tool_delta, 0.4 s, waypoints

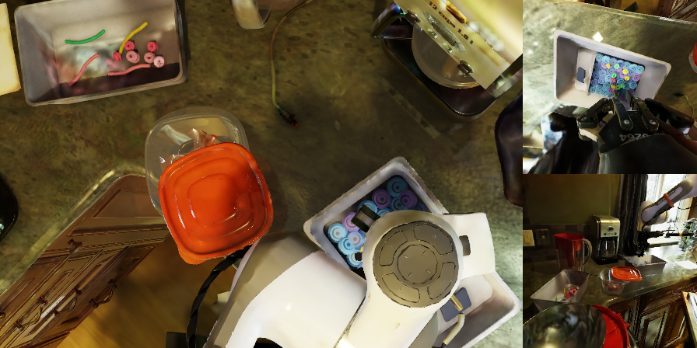R 48 877 -46, 1 100 0, -79 1 61, 25. Camera 999, -15 99 5, 99 16 0

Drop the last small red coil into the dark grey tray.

R508485516499500499501
